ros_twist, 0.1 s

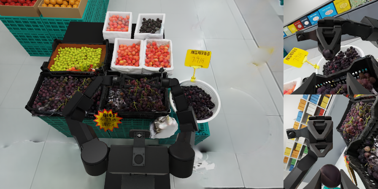R 492 -52 325, 5 99 -9, 41 -10 -90, 23. L 484 44 335, -2 -100 -1, -91 2 -42, 39. Camera -103 1 1181, 51 -1 -86, 2 -100 2

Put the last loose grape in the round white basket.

right_twist: {linear: {x: 0.022, y: -0.138, z: -0.056}, angular: {x: -0.43, y: 0.02, z: -0.25}}
right_gripper: {position: 0.020}
left_twist: {linear: {x: 0.000, y: 0.070, z: 0.000}, angular: {x: 0.00, y: 0.00, z: 0.00}}
left_gripper: {position: 0.040}
